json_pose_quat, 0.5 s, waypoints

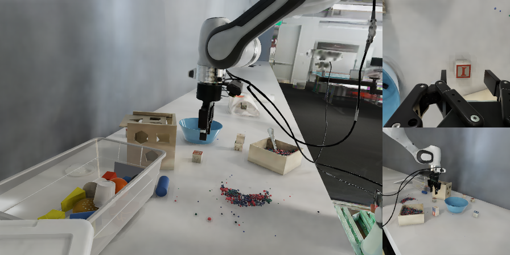R 517 -160 92, -1 0 -100, -4 100 0, 61. Camera 365 625 363, 23 -92 -30, -96 -27 9
{"arm": {"position": [0.517, -0.160, 0.092], "rotation": [0.004, 0.021, -1.000, -0.002], "gripper": 0.061}}

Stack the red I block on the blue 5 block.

{"arm": {"position": [0.530, -0.151, 0.079], "rotation": [0.002, 0.006, -1.000, 0.003], "gripper": 0.060}}
